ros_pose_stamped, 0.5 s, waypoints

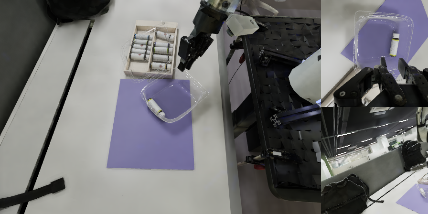R 403 -4 146, 32 36 -88, 60 64 48, 30. Camera 452 351 566, 3 -45 -89, -100 -7 0
pose: {position: {x: 0.4029, y: -0.0036, z: 0.1464}, orientation: {x: 0.354, y: 0.902, z: 0.233, w: 0.085}}
gripper: {position: 0.0296}

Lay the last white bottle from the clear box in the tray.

pose: {position: {x: 0.4520, y: 0.0408, z: 0.1118}, orientation: {x: 0.401, y: 0.875, z: 0.248, w: 0.109}}
gripper: {position: 0.0294}
